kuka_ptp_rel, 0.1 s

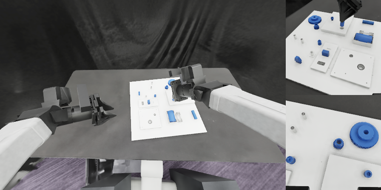R joints 15 106 75 -20 0 0, 439 -134 71, 61 16 -77, 26 -97 0, 13. L joints 11 89 61 -35 61 61, 344 182 130, 37 -82 -43, -91 -41 0, 35. Camera 157 37 547, 54 1 -84, -4 -100 -4

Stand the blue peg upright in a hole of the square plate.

R: PTP_REL {A1 1.91, A2 -0.24, A3 -0.08, A4 -1.10, A5 0.16, A6 0.05}
R: GRIP(0.0)
L: GRIP(35.0)
